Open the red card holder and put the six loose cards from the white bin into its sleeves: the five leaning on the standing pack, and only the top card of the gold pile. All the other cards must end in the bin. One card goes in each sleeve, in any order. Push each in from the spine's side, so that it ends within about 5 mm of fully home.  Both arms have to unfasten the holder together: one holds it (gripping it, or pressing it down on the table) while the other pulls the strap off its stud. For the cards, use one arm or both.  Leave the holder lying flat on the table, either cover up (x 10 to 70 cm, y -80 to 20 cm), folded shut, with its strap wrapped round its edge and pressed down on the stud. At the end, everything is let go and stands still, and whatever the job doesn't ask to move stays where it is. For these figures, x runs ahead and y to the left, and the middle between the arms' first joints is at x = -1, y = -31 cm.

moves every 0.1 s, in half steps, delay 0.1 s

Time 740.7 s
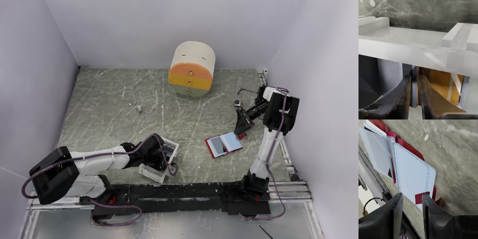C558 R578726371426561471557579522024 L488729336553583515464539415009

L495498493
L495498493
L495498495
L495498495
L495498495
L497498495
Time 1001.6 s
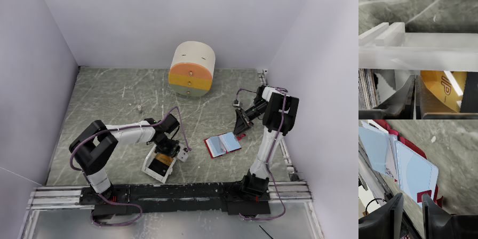C558 R576726371426561471557579522023 L496732342541590484452506412000

L499494492496500501500
L497494490
L496492487
L496494487
L496494487
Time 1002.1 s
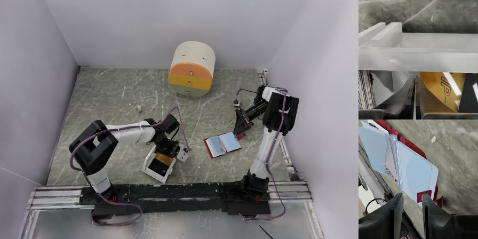C558 R576726371426561471557579522023 L496732341540590484453506412000

L496494487
L497492490
L497492490
L497492492
L499492494
L500490498
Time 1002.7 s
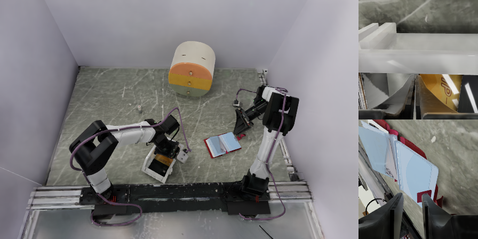C558 R576726371426561471557579522023 L495732340539591483453504412000

L502490498
L504492499
L504494501
L504496501
L504498501
